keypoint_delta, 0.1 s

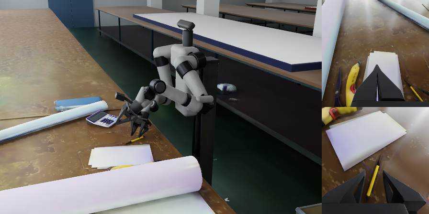R -135 787 1717, -34 68 -65, -89 -1 46, 44. L -198 621 1492, -76 64 -15, -19 0 98, 0. Base. Camera 823, 0 34 94, 100 0 0

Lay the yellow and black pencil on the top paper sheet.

R499501499497498501505498497 L500500500501500498501500498 B500500500
